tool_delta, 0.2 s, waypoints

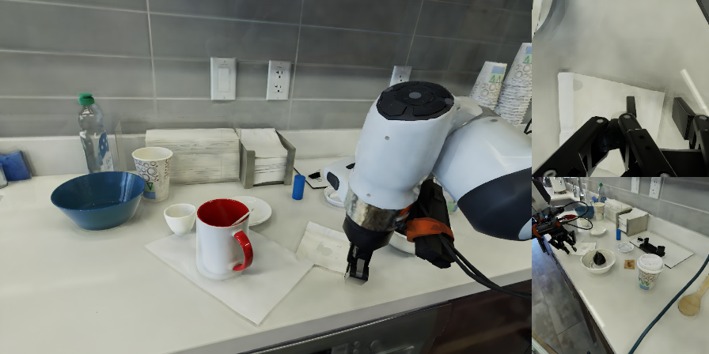R 186 373 423, 10 94 33, -27 34 -90, 36. Camera 395, 3 44 90, 100 -8 0

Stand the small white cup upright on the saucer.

R500500500500500500499
